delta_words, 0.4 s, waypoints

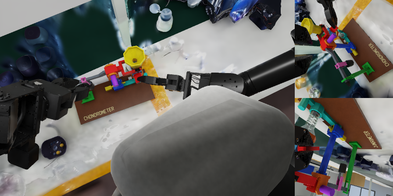R -27 729 223, -91 35 22, -39 -91 -14, 8. L -181 510 143, 17 87 47, -94 0 35, 21. Camera 873, 0 98 20, 100 0 0

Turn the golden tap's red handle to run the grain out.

R left 2 up 5 near 1 tipaway 5 tipright 16 close 8 L right 0 tipaway 0 open 1
